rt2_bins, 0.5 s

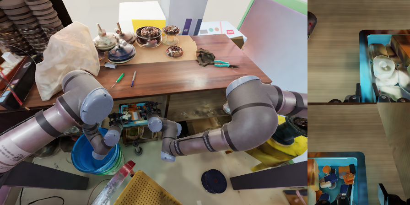R 451 79 83, 75 10 -66, 14 -99 0, 41. L 390 311 45, 74 11 -66, 15 -99 0, 19. Camera -76 57 895, 59 0 -81, 0 -100 0

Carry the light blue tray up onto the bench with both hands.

0 138 131 117 128 128 130 133 128 128 128 128 128 128 255
